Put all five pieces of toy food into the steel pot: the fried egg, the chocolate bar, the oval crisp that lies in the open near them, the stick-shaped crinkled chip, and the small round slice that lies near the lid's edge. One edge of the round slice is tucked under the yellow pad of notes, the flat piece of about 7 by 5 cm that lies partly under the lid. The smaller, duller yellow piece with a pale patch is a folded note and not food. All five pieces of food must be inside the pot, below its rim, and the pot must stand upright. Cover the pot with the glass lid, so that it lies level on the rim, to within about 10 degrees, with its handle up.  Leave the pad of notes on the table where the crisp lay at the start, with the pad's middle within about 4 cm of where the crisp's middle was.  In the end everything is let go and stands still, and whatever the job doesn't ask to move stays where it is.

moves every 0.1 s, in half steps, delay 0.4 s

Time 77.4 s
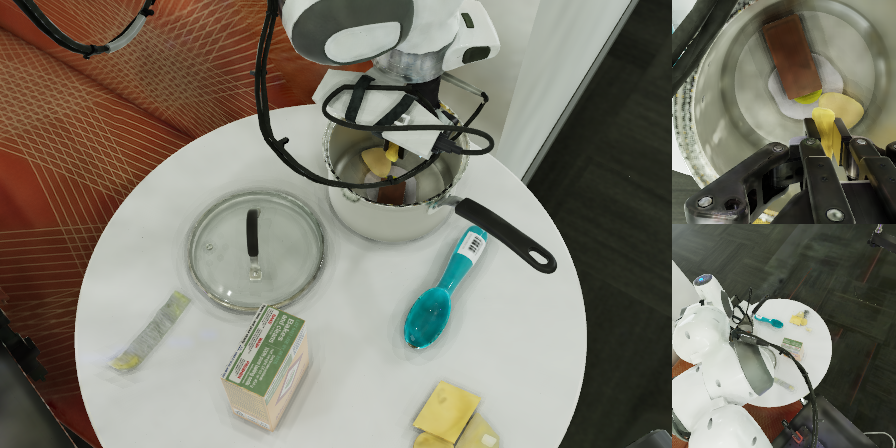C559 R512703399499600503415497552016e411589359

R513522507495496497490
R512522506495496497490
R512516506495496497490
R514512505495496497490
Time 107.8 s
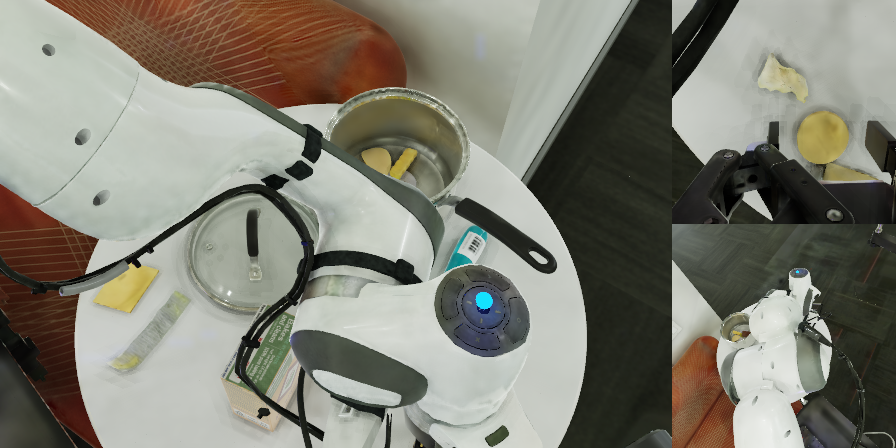C559 R518718311498600500521501598066e418593333

R514512502
R510510500
R506506498
R503502498
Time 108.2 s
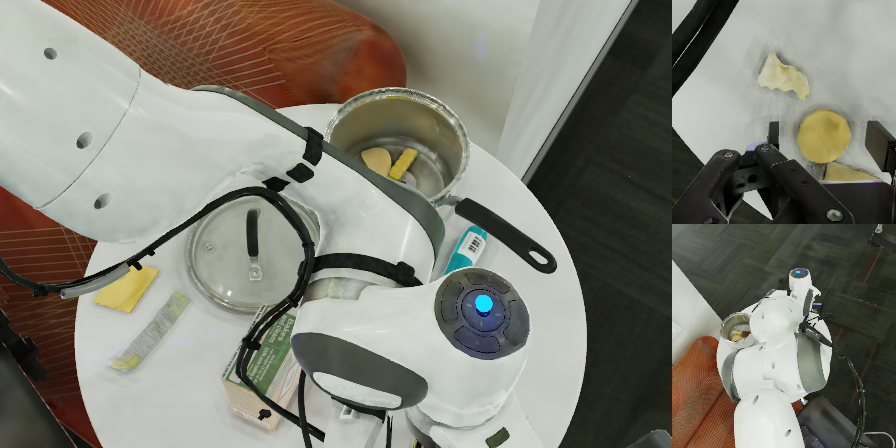C559 R519719311499600500522500598066e418594333

hold
R499496498
R499496498
R496498498
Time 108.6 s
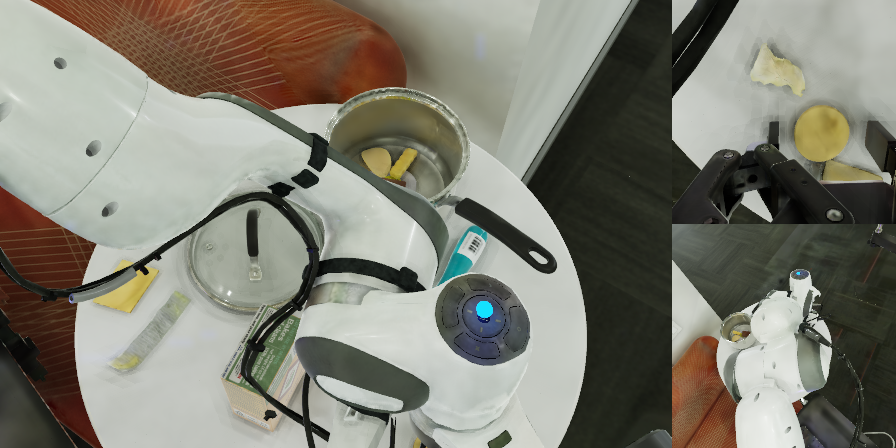C559 R520720312500600501523499597066e419596333

R496498498
R496498501
R496498501
R496498501
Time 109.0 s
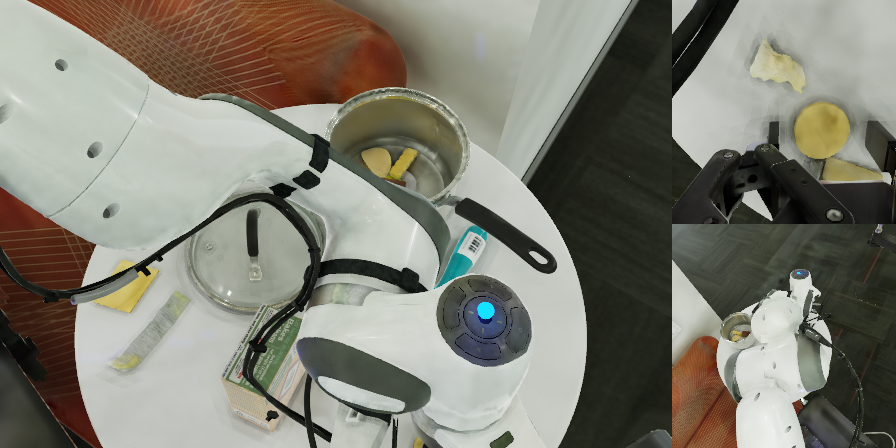C559 R520720311500600501522499597066e419596333

R496498501
R497498502498500501460
R497498502498500501460
R497498502498500501460
R494502499498502501460
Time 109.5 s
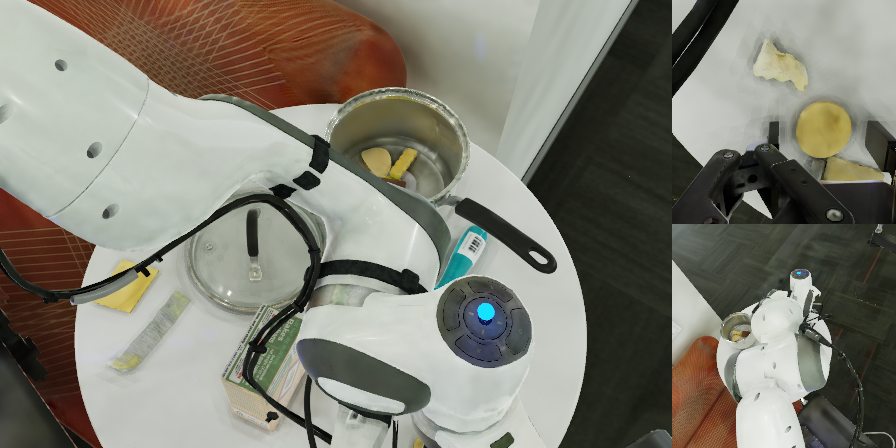C559 R520720311500600501522499598066e419596333

R492504496500502503460
R492506496500502503460
R492506499500502503460
R493506501500502503460
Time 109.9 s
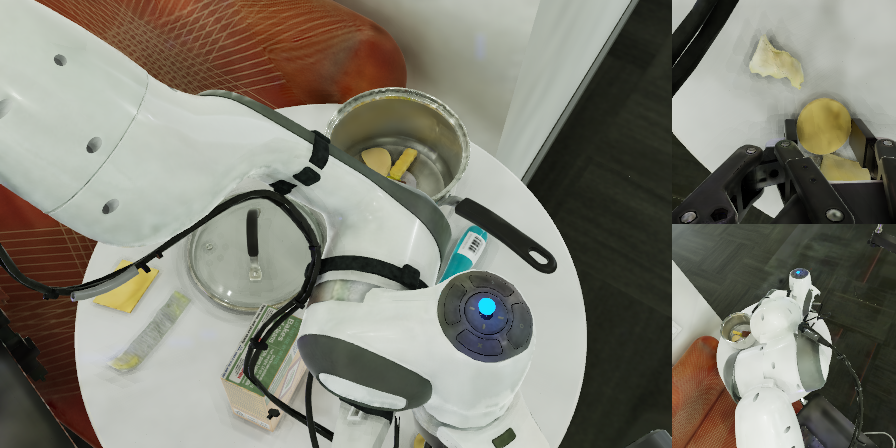C559 R521719312501600500522499598042e419596333

R493506501
R493506501
R493506501
R493504501
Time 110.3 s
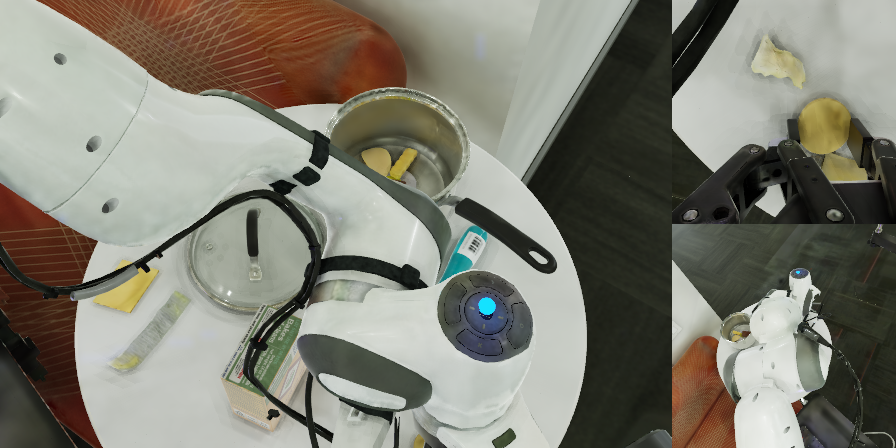C559 R521719311501600500522500598040e419596333

R492480509
R494456518
R493426553499502498490
R499400587
R499394605498502491490
R494400606498502491490
R491414596497502490490
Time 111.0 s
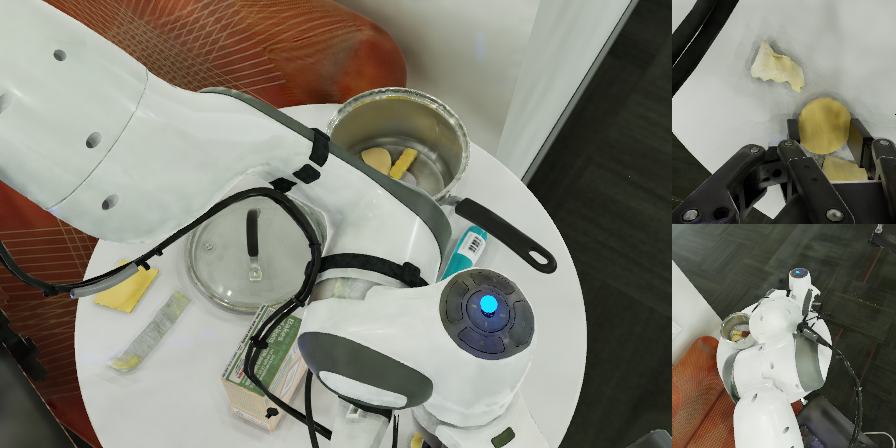C559 R520718313500600500523500597040e418594335

R491438560497502492490
R493444553495502491490
R500446556496502488490
R503440569495502487490
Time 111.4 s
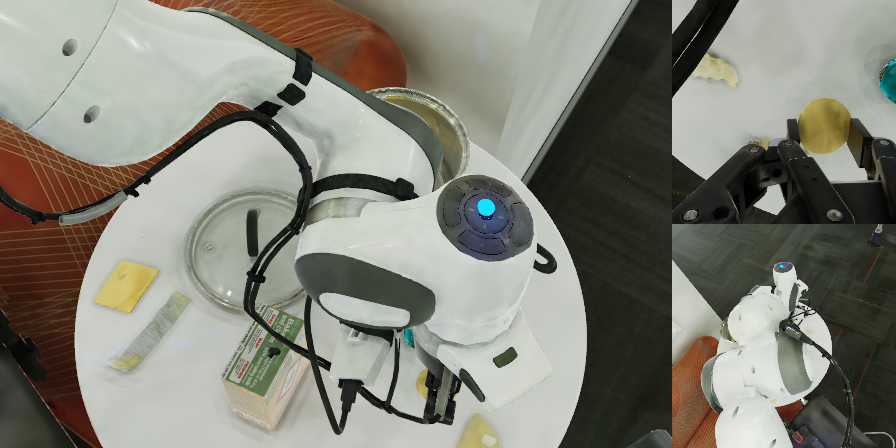C559 R521707327502600500524500597040e415588341

R503446556495502487490
R504442563495502487490
R505440565496502485490
R505436572496502485490
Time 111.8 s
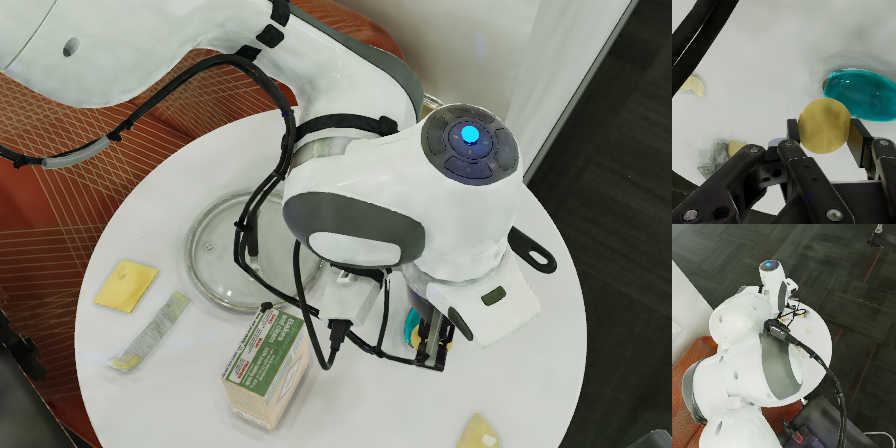C559 R520701338504600499525500597040e412582346

R506444556497500487490
R504442560496500485490
R505440565496502485490
R505436575496502485490
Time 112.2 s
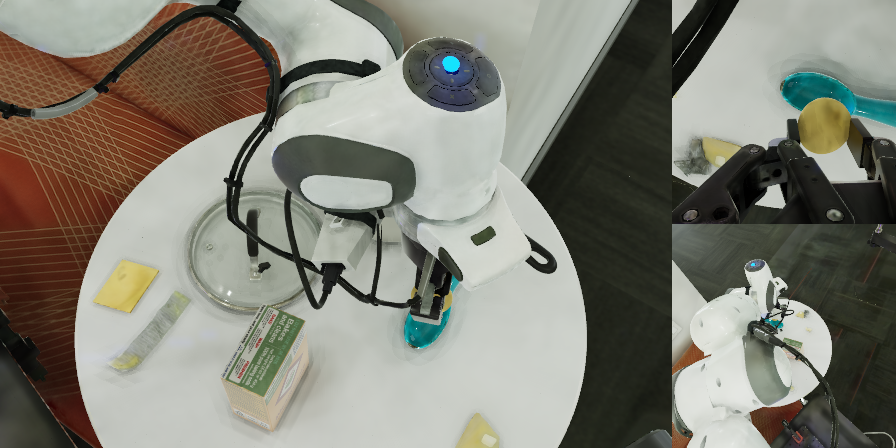C559 R520696347507600498527500596040e409579350

R506446559496502488490
R505444562497500487490
R505442565496502485490
R505436572496502485490
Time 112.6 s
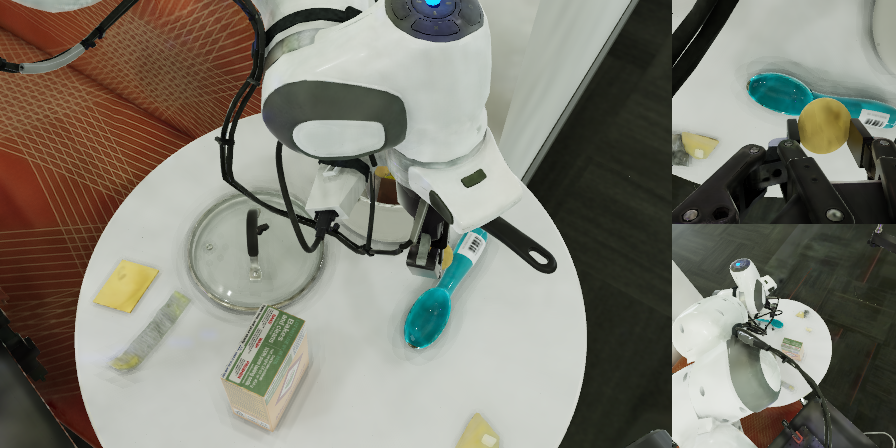C559 R520690358511599496528500596040e405575355

R506446559497500487490
R505444565497500487490
R506444566497500487490
R508440575496502485490
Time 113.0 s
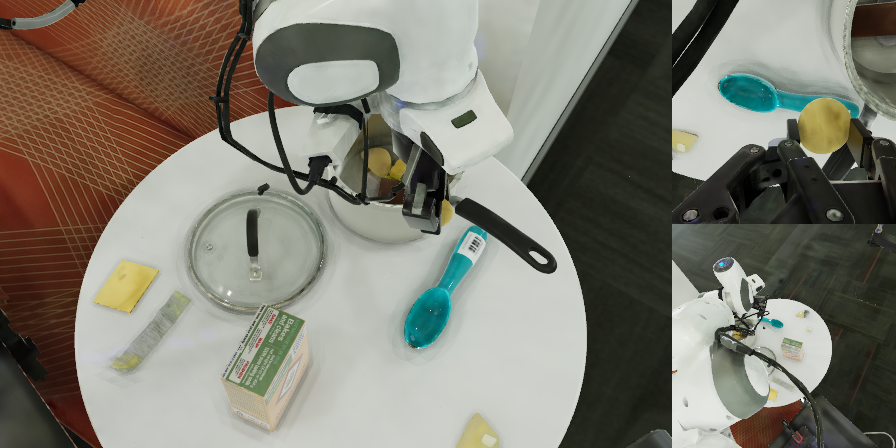C559 R520685367514599495529501596040e403574359

R510448561497500487490
R512474567497502487490
R515500567496502485490
R519514566496502485490
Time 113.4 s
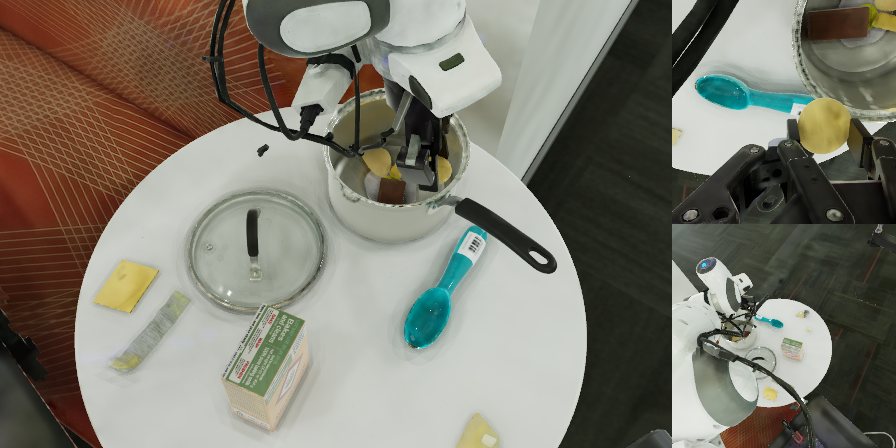C559 R520679378518598493530501595040e399572363

R522542551495500484490
R526564533496500482490
R529580518496500482490
R528562506496500485490
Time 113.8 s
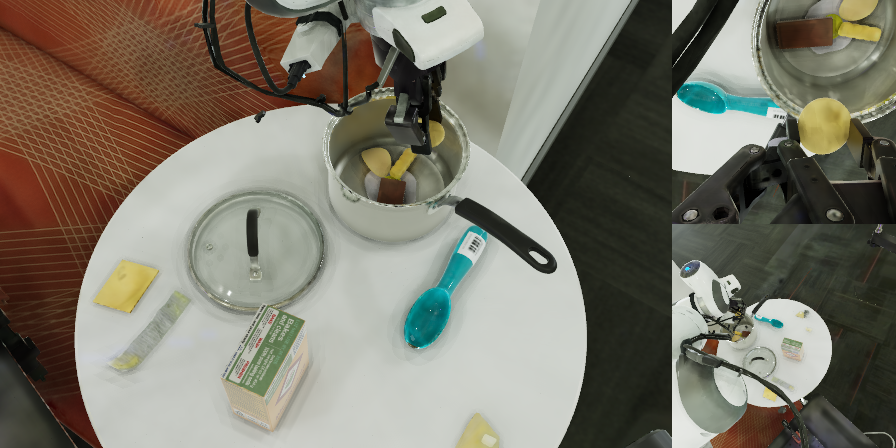C559 R518678386520598492532501595040e397572366

R525562506496500485490
R522562508498500484490
R521566511498500484490
R518554514499500486490
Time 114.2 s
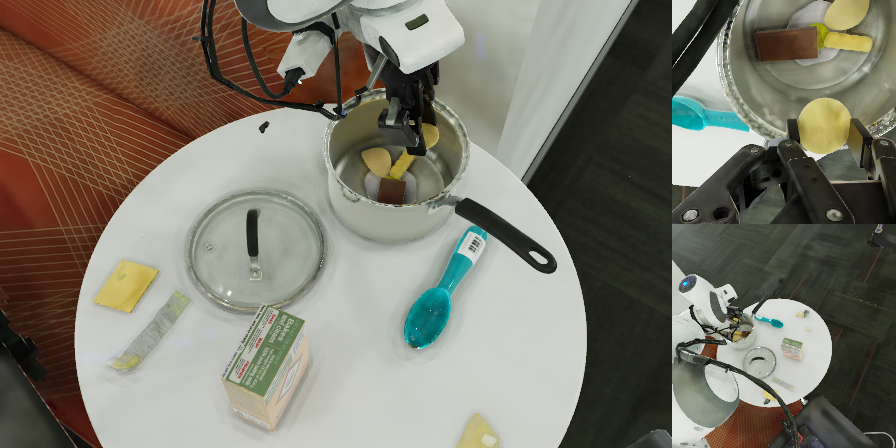C559 R519688391524597490533501594040e398577371

R517550512499498488490
R518540514500498490490
R521532514503498490490
R522524516503498490490
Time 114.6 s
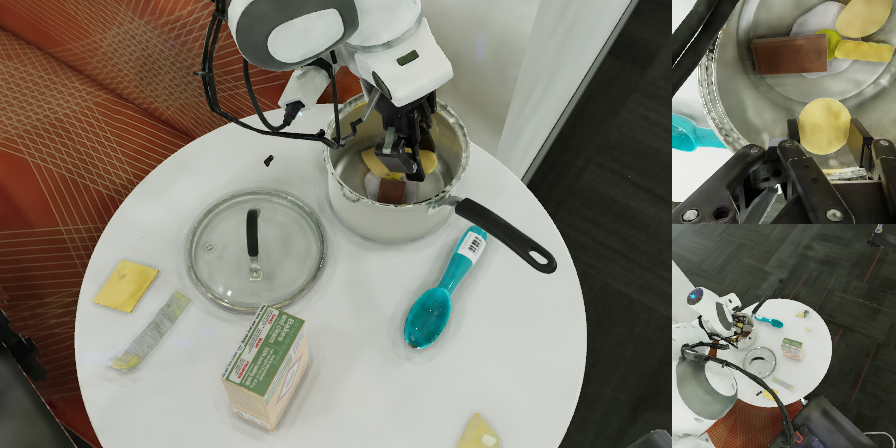C559 R519701390527595488535502594040e401583373

R524520517503498490490
R525516519504498492490
R524512522504498492490
R526510523504498492490
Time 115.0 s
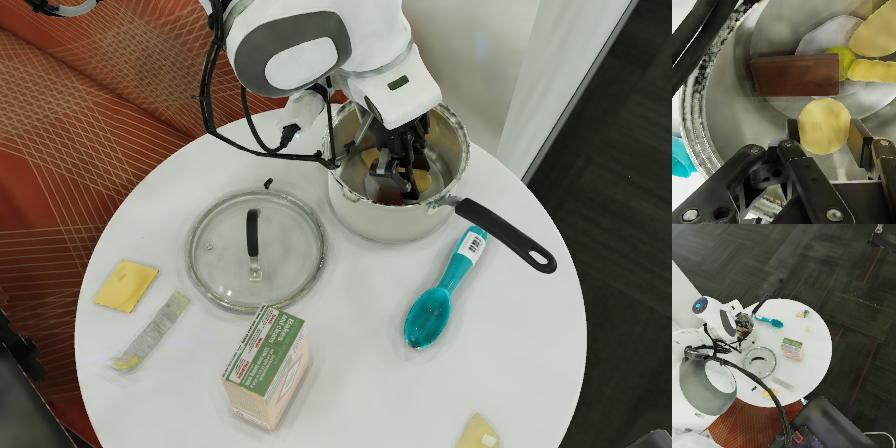C559 R518708390528595487535503594040e402587375

R526510523505498491490
R523514523505498493490
R522514521505498493490
R522514521505498493490
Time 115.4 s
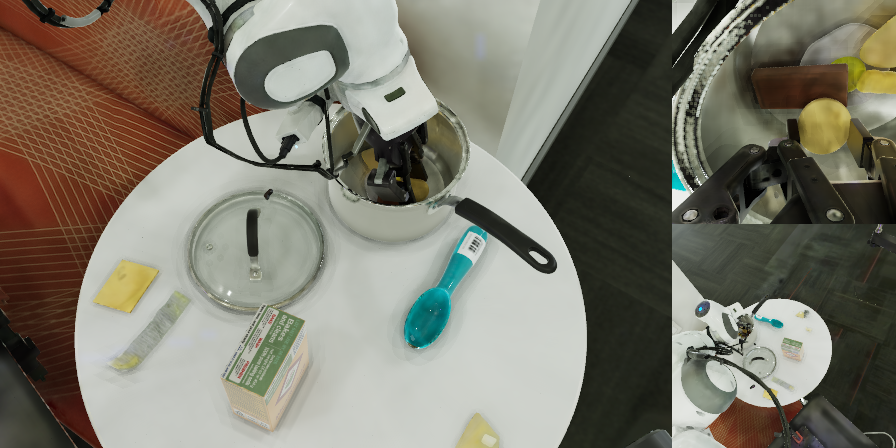C559 R518712389529595486535503594040e403590376

R519514521505498493490
R519514521505498493490
R518514519503498495490
R518514519503498495490
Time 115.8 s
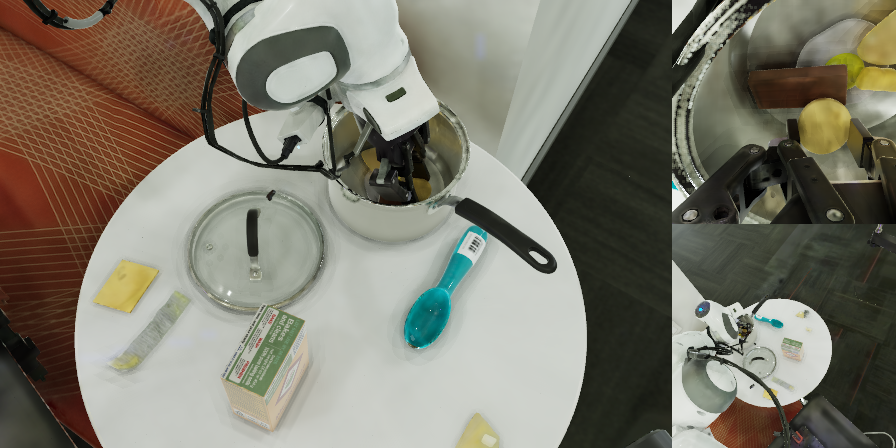C559 R519712389530595486535503594040e403590376

R515512519505498496490
R510512515
R503508510
R501506507
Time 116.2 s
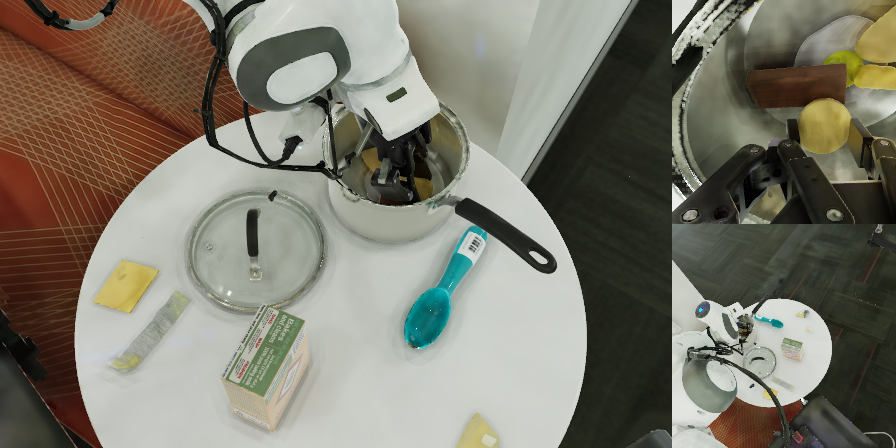C559 R520712390531594487535502594040e403591376

R497504505
R497502505
R495502504
R494502502
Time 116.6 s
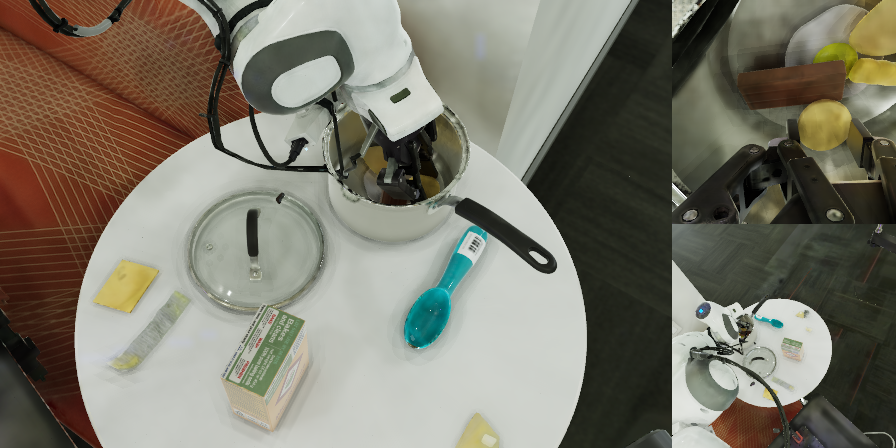C559 R522713391533594488534501594040e404593376

R496502501
R496502501
R496502501
R496500501
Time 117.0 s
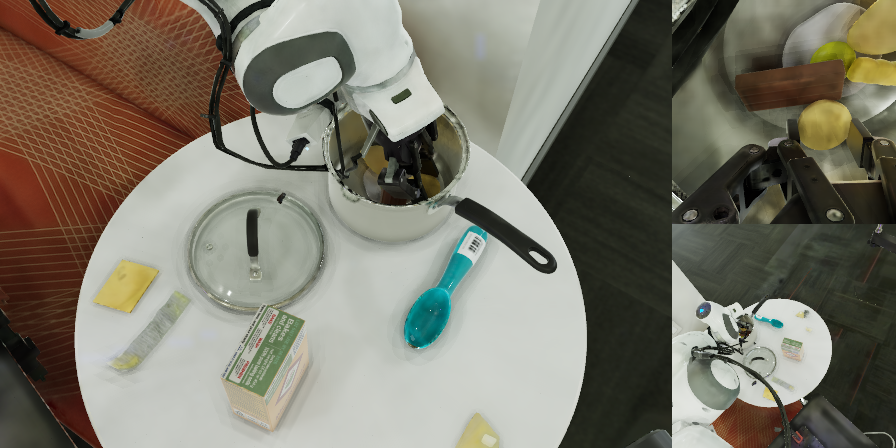C559 R522713392532594489534500594040e404593376

R496500501
R494500499
R496500498
R496500498
R496500498
R496500498500500500514
R496498498500500500510
R496496498500500500510
R500488497
R505450493
R508416494500502497500
R500384490503518500500
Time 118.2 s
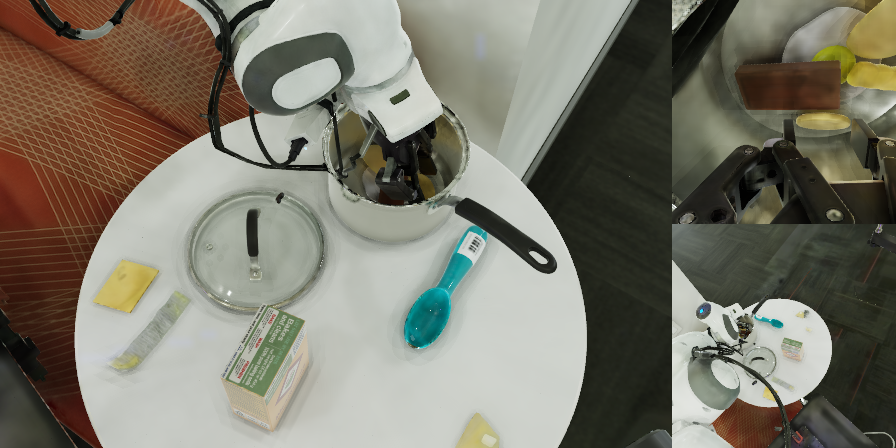C559 R520715393531594489534500594051e405593376

R488360484507532505500
R467358477507546509500
R450364475511552511500
R433382469511554511500
